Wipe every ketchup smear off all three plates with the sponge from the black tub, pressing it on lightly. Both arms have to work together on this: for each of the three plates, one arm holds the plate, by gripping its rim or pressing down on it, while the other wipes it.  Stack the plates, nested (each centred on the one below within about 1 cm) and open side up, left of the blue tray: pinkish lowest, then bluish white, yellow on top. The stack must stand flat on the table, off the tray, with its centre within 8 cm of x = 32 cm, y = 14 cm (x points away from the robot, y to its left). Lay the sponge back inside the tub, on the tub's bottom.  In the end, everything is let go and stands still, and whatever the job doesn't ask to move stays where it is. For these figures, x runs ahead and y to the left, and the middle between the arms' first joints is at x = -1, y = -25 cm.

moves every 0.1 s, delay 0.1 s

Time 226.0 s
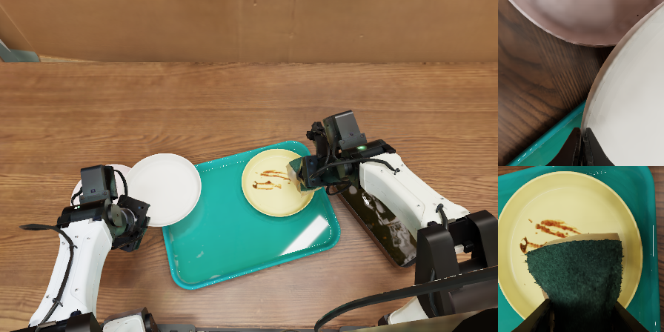C564 R534705344465589529593532517036 L437709315512595527534470589003

R537499504 L424488512509517502498
R528502504503497502500 L424487513510517503498
R513500502502496501500 L432495514510516504498
R504499501502497500500 L439503514510514505498
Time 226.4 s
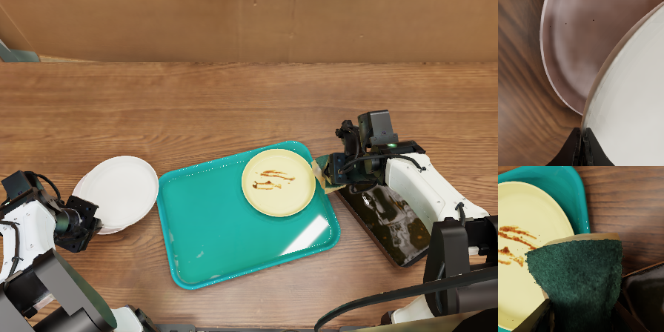C564 R547707345466589531594532511036 L412710316516595526538470587003

R500497501502497500500 L463516508507512502498
R501497501 L479525503505509501498
R501497501 L490521504505507501498
R501497500 L494517504504504501498
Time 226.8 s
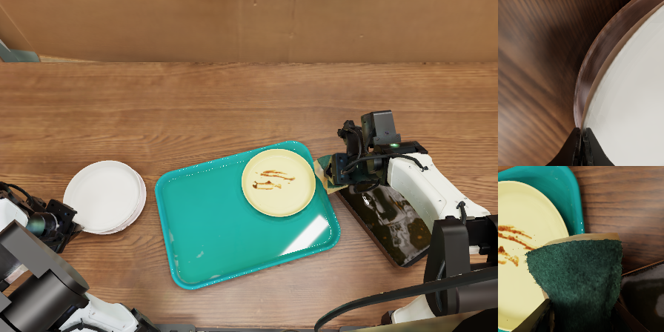C564 R548707346466589531594532512036 L401717316518595527545468583003

R500497500 L499509505504503500498
R501497500 L500503507504502499498
R501496501 L500500507503501500498
R501496501 L499499507503501500498
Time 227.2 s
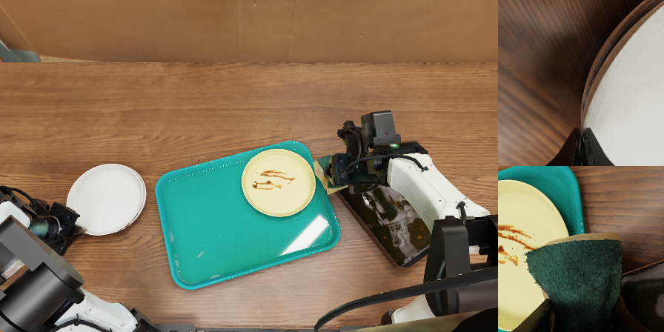C564 R548708345466589531594531512036 L401720316519594527547467582003

R501496501 L498499506503501500498
R500496501 L498499506503501500498
R500496501 L498499506503501500498
R501496501 L498499506503501500498
R501496501 L498499506503501500498
R500496501 L498499506503501500498
R500496501 L498499506503501500498
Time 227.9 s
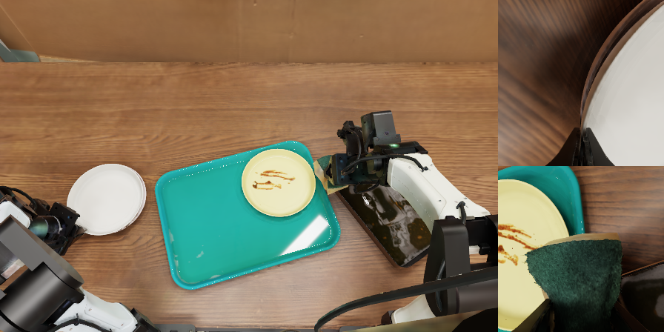C564 R548708345466589531594531513036 L401720316519594528546466582003

R501496501 L498499505
R501496501 L498498504
R500496501 L498498504
R500496501 L498498503
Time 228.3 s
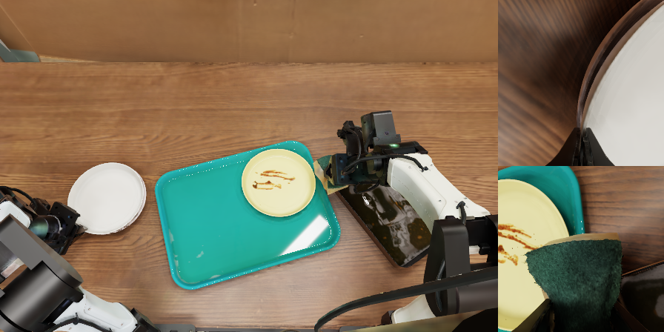C564 R548708345466589531594531514036 L401721317520594529547465581003

R500496501 L498498503
R501496501 L497498503
R501496501 L498498503
R500496501 L498498503
R500496501 L498498503
R500496501 L497498503
R500496501 L497498503
R501496501 L498498503
R500496501 L498498503
R500496501 L497498503
R499496501 L497498503
R499496501 L497498503
R500496501 L497500503
R500496501 L497502504
R500496501 L497503504502500502498
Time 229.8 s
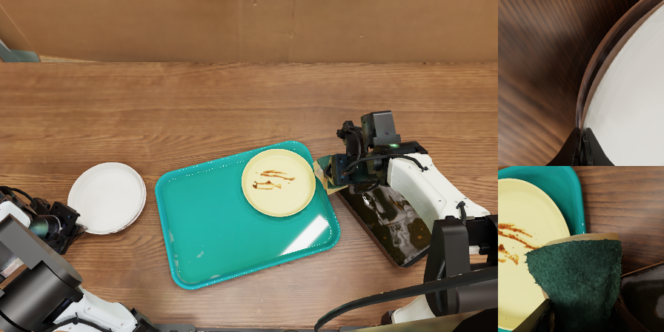C564 R548708345466589531594531514036 L401721317520594529547465581003

R500496501 L497503503
R500496501 L500502501
R499496501 L503502499
R499497501 L504503497499500499524
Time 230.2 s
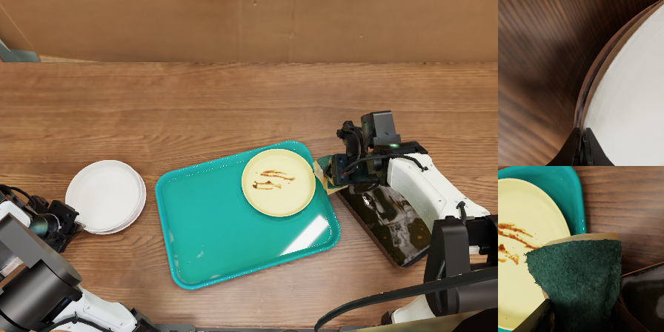C564 R548708345466589531594531514036 L400721319518593531548464580003

R500496501 L504503495498500498524
R500497501 L504503495498500499516
R500497501 L503503495
R500497501 L495481495500500501500
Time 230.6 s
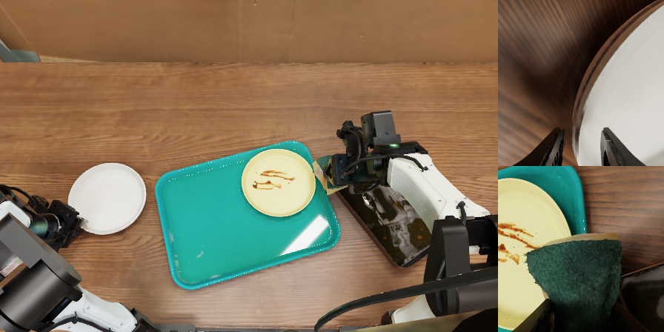C564 R547707345465589531594532515036 L400721319518593532547464580026

R500497501 L486460495502500504500
R500497501 L496444501503503506500
R500497501 L507434508506505508500
R500497501 L536457510502513505500
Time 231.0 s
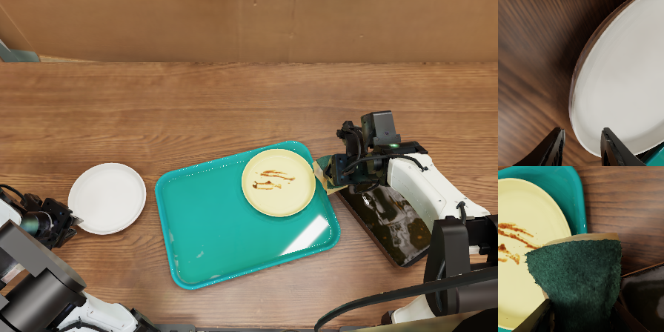C564 R547707345465589531594532515036 L400712317520593530548464580026

R500497501 L558483512499519503500
R500497501 L567497517497521502500
R500497501 L568501516497520503500
R500497501 L564496524498518504500
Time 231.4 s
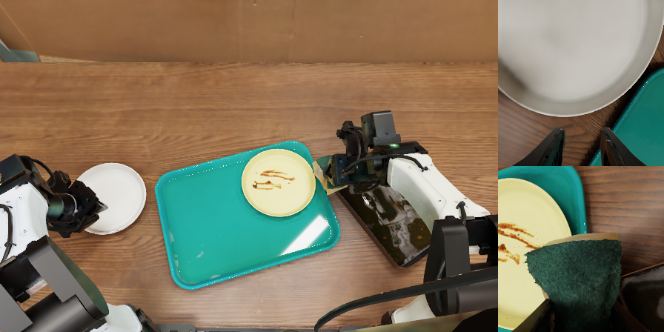C564 R547707345465589531594532515036 L419705323525593526566464566026

R500497501 L561492530500517505500
R500497501 L561492531501517505500
R500497501 L560492533501516505500
L562495530500516504500
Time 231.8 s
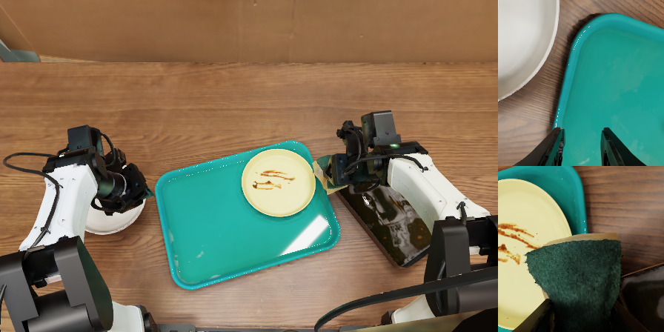C564 R547707345465588531594532515036 L444703331530593519582464545026

L563496529499516504500
L563496528500516504500
L564496527500517504500
L558497523499518504500
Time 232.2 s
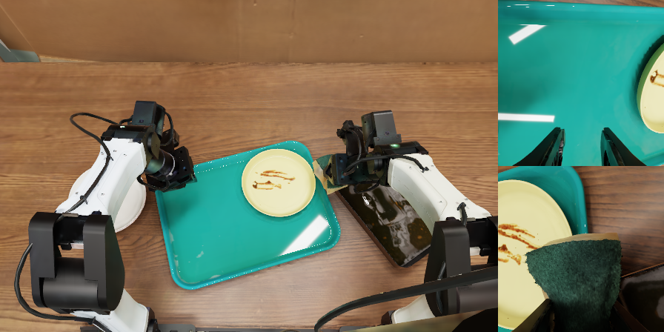C564 R547707345465588531594532515035 L468703339533594511590465524026

L552499521500520504500
L540508520501512504500
L533516518503505503500
L519525506500500504500
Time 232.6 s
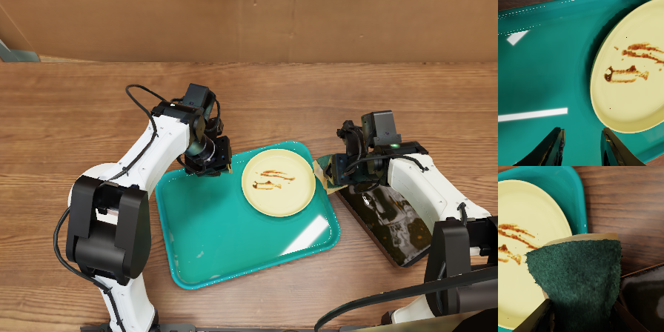C564 R547707345465588531594532515035 L486705345534594504594466507026

L508530496497498505500
L501522493496498504500
L499515491496498502500
L499508494498498502500
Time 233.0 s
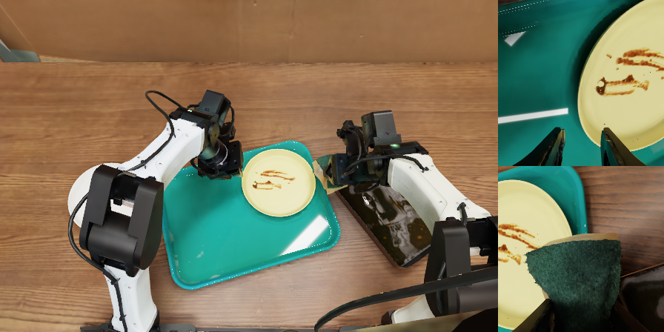C564 R547707345465588531594532515035 L491711345534594502594466506026

L499505496498499502500
L499504496
L499504497
L499504496
L500504496
L500504496
L499504497
L499504496
L499504496
L499504496
L500504496
L499504496
L499504497
L499504497
L499503497
L499503497
L499503497
L499503497
L499503497
L499503497
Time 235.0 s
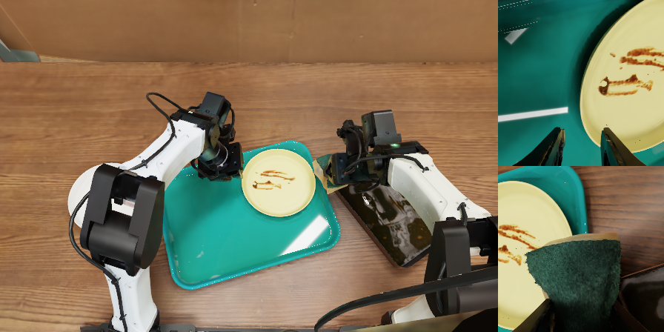C564 R547707346465588531594532515035 L491712345534594502594466507026

L499503498
L498502499
L498502499
L498502499
R486495505 L501513500500499502500
R473489510 L504524500500499503500
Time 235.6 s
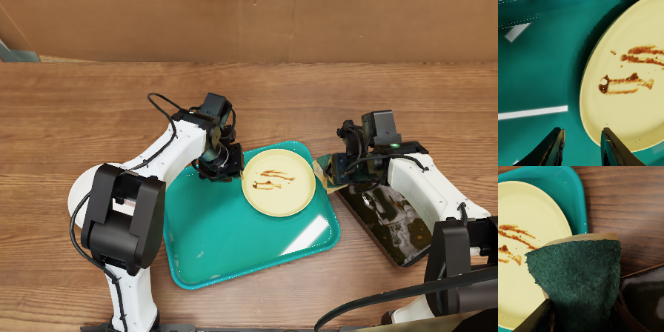C564 R547706346465588532594532515035 L491712344534594501594466507026

R455492510497501499500 L505531500500498504500
R444504505493502498500 L503531498500498504500
R448522502491503498500 L501523499500498504500
R457533502492505498500 L500516500500498503500
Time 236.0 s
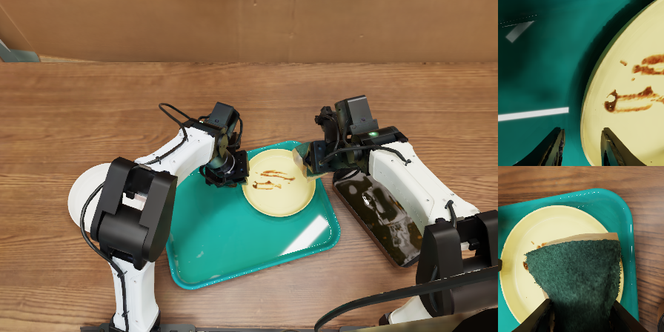C564 R532700350463587532593533519035 L494721344532595501594468508026

R473541497492506497500 L500512502
R483545493493505496500 L500511502
R493537491493505495500 L502507500501500500500
R500533489493504495500 L504503499500501499500
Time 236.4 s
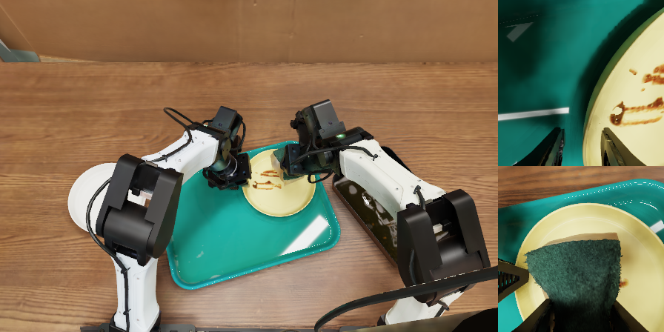C564 R522706351463588529593534516035 L495724344532595501594468509026

R504529488493503495500 L503501499
R504528489494502495500
R504527489494501496500
R503527489494501496500
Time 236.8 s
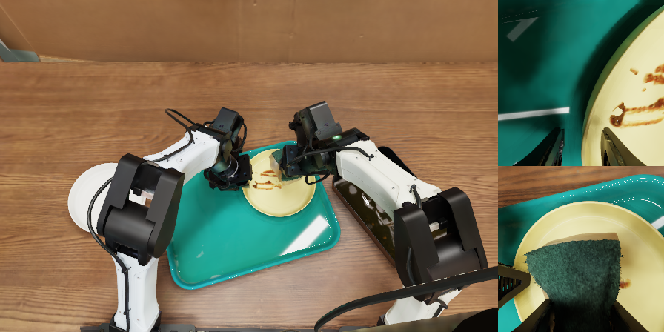C564 R522707350464589528593534515035 L495725344532595501594468508026

R503527489494501496500
R504527490494501496500
R503527490494501496500
R503527490494501496500
R504526490494501495500
R504526490495501495500
R504526490495501496500
R503526490494501496500
R503525490494501496500
R503525490495501496500
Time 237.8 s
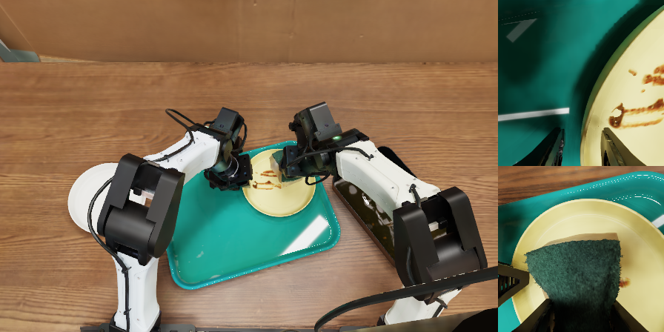C564 R522708350464589528593533514035 L495725344532595501594468508026

R503525491495501496500
R503525490495501496500
R503525490495501496500
R503525490495501496500
R503525491495501496500
R503524491495501496500
R502521491495501496500
R501517493496501497500
R501516493496501497500
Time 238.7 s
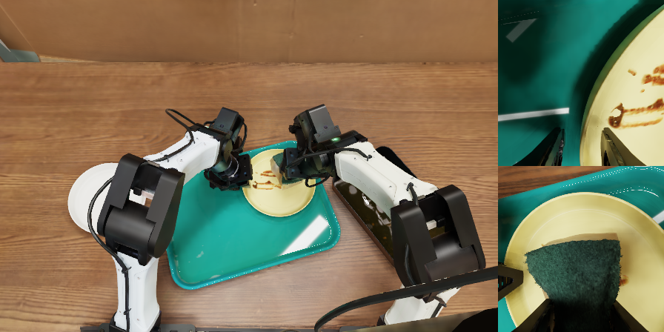C564 R522710349465590527593533514035 L495725344532595501594468508026

R502516493496501497500
R502516493496501497500
R504529493496500497500 L500500500500500500474
R507541492495500496500 L500500500500500500474
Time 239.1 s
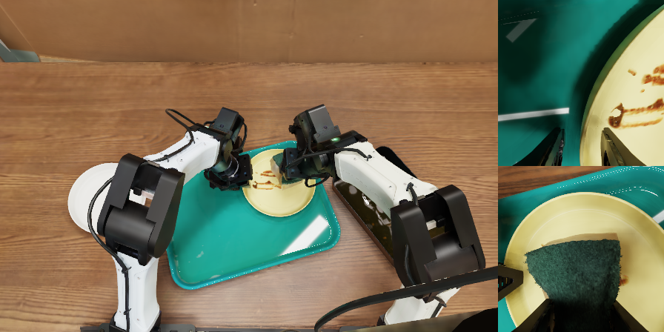C564 R522710350465589527594533513035 L495725344532595501594468508017

R509552490493500495500 L500500500500500500493
R512554488492501495500
R510544490494500496500
R509536491496500496500
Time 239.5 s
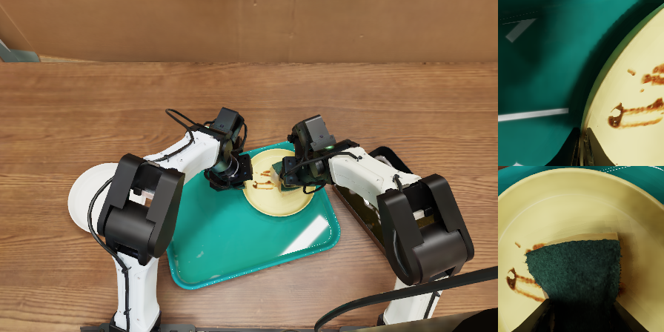C564 R522721348466591524594532512035 L496725344532595501594468508004

R509531493496500497500
R510535491495500496500
R505534489493501500500
R501532488492501503500
